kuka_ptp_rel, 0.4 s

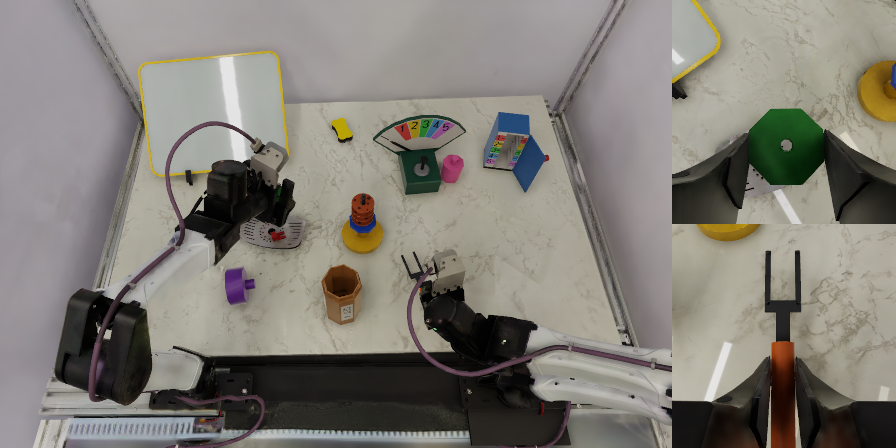R joints 65 45 14 -12 40 30, 176 -150 69, 82 25 -51, 30 -95 1, 18. L joints -18 77 46 1 10 8, 365 155 154, 75 -44 -50, -52 -86 -2, 58. Camera -165 11 963, 50 3 -87, 0 -100 -3

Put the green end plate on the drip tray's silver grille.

R: GRIP(0.3)
L: PTP_REL {A1 8.71, A2 3.41, A3 -6.68, A4 9.07, A5 6.73, A6 4.68}
L: GRIP(16.7)
